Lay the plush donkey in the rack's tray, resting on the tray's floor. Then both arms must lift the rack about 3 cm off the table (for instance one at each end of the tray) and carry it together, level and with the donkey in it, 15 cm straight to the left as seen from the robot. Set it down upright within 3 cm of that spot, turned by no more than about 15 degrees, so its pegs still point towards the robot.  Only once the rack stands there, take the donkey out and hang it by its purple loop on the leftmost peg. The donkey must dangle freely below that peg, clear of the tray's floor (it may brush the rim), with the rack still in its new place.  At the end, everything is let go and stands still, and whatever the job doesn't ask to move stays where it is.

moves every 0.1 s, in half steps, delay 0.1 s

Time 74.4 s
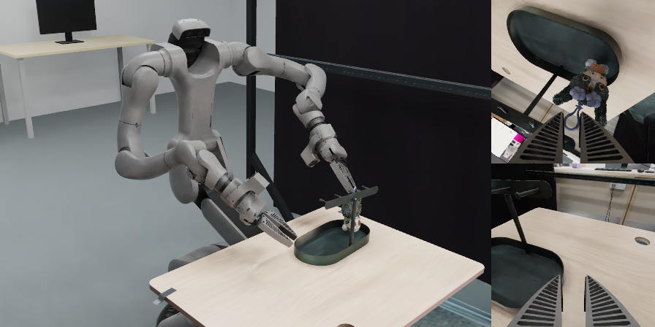C520 R533686610576557470463500407034e412656691 L584667659538562431558542570024e568595799 E500530

L503492503503524469500
L503492503503522469500
L502494504505522470500e492496519
L502492501505524470500e492498519
L499506507506524471500
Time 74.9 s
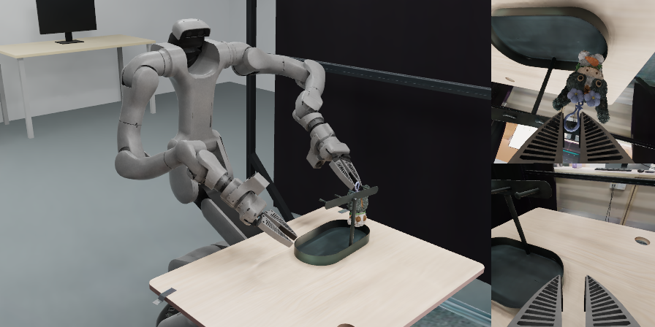C520 R533686610576557470463500407034e412656691 L586663658540552424580521557024e567592802 E500530

L502504507505522470500
L506496505503522469500
L502502504504514483500
L499506504504504495500
hold
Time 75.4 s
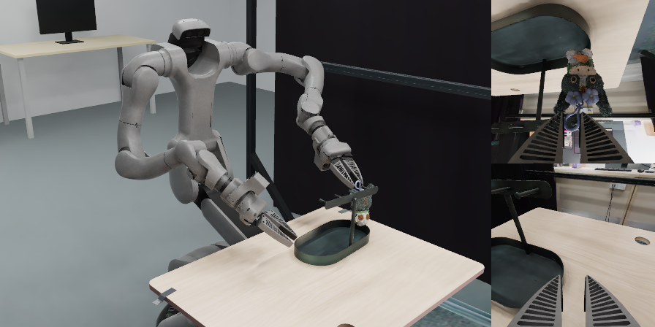C520 R533686610576557470463500407034e412656691 L587663659539546420590501544024e566589805 E500530

hold
hold
hold
hold
hold
hold
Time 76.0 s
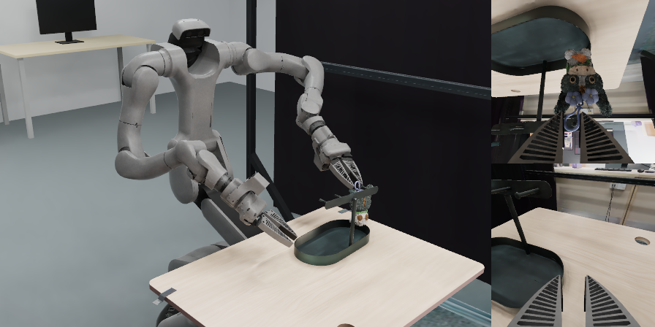C520 R533686610576557470463500407034e412656691 L587663659538546420590501544024e566589805 E500530

hold
L505496491
L510494482
L515494476
L516494475
L511496483
L509496487e496524499
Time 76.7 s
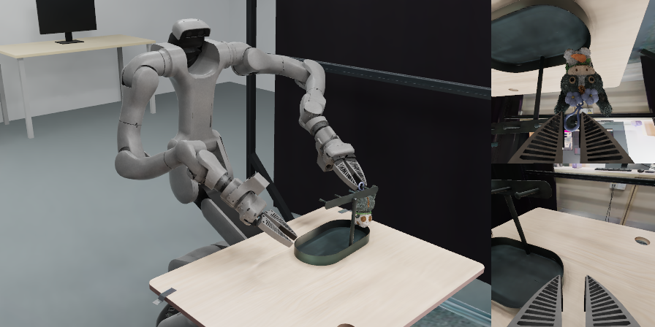C520 R533686610576557470463500407034e412656691 L590663655539546420590501544024e567592803 E500530

L510500485e496528499
L504518493
L505508491
L508502491
L509504489
